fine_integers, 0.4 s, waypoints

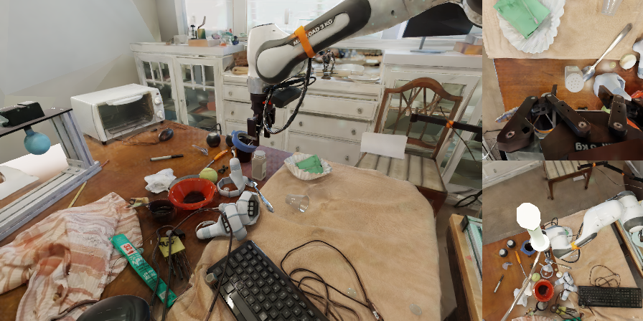R 705 -132 155, -3 -1 -100, 6 100 -2, 72. Camera 380 537 516, 45 -73 -51, -86 -52 -1
70540,-13182,15550,-868,-31108,230,7178

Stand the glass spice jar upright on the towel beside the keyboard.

71663,-13198,15019,-596,-31459,-22,7197
